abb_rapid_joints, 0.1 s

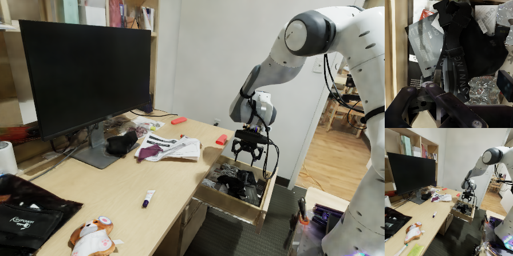R joints -20 39 -18 -120 32 150 17, 419 -341 -18, -2 10 -99, 98 19 0, 72. Camera 178 590 549, 46 -78 -41, -83 -55 12
MoveAbsJ [-19.9,38.6,-17.9,-120.1,31.7,149.6,17.1], vmax, fine, tool0;
g_MoveTo 72.5;

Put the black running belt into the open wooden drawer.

MoveAbsJ [-16.4,32.8,-21.4,-124.9,28.1,146.8,21.2], vmax, fine, tool0;
g_MoveTo 72.9;
